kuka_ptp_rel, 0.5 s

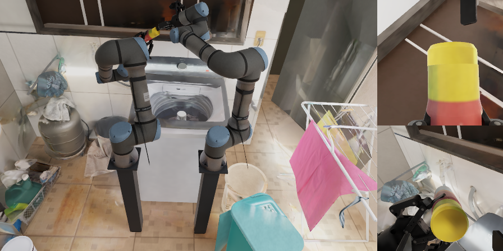R joints -59 -95 -87 -36 116 -2, 590 83 1363, 39 74 -55, 78 -58 -24, 87. L joints -68 -116 -111 81 45 33, 637 161 1301, 81 -44 39, 5 -62 -78, 48. Camera -937 -41 1996, 73 -4 -68, 0 -100 6

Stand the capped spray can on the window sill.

R: PTP_REL {A1 0.10, A2 -0.07, A3 0.02, A4 0.07, A5 -0.08, A6 0.07}
R: GRIP(87.6)
L: PTP_REL {A1 -0.10, A2 -0.41, A3 0.89, A4 -0.60, A5 0.23, A6 -0.20}
L: GRIP(7.9)
